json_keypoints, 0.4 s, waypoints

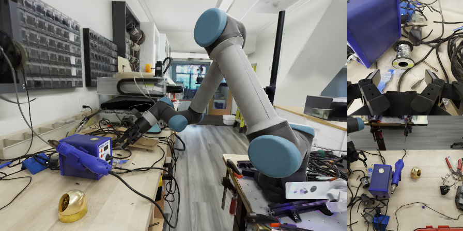R 636 -167 70, 68 35 -65, 46 -89 -1, 77. Camera 369 570 362, 4 -98 -19, -100 -5 4
{"arm": {"points": [555.1, -209.1, 147.0, 614.0, -123.5, 69.8, 658.6, -209.7, 69.3]}}

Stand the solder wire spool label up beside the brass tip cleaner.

{"arm": {"points": [594.2, -189.4, 110.1, 655.3, -107.9, 32.8, 695.8, -186.2, 32.6]}}
